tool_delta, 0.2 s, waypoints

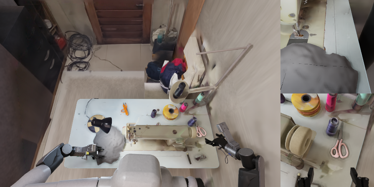R 453 982 225, -18 83 53, 93 -3 36, 70. L -260 1189 165, 72 69 5, 7 0 -100, 37. Camera 1215, 1 88 48, 100 -1 0

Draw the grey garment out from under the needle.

L472502477490499510499
